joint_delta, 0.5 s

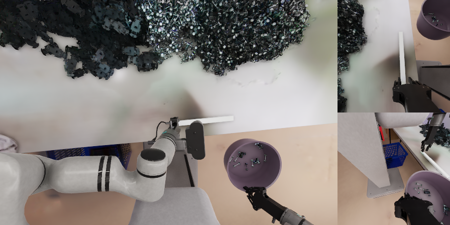R joints -60 70 -100 -102 -77 -61 47, -50 -294 67, 10 50 -86, 98 -19 0, 2. L joints -69 -106 154 93 120 64 -193, 208 -26 39, 2 -21 -98, -100 -8 0, 34. Camera 363 7 628, -17 0 -99, -2 -100 1

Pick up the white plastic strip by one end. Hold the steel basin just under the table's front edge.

R469467532458526488515498 L492516459536485547496501
